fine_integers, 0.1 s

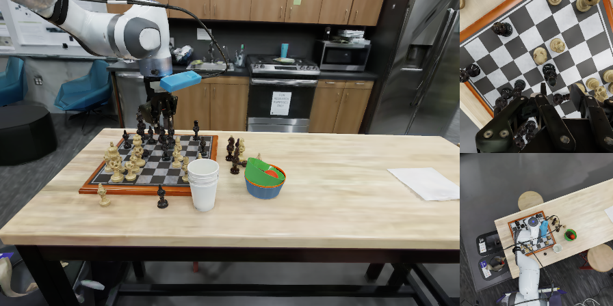R 605 -109 136, 0 0 -100, -95 31 0, 40. Camera -68 -456 467, 85 16 -49, 21 -98 3
60503,-10859,13626,18372,-25424,40,4009

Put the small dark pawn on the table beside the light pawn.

60995,-10833,13634,18435,-25369,-13,4007
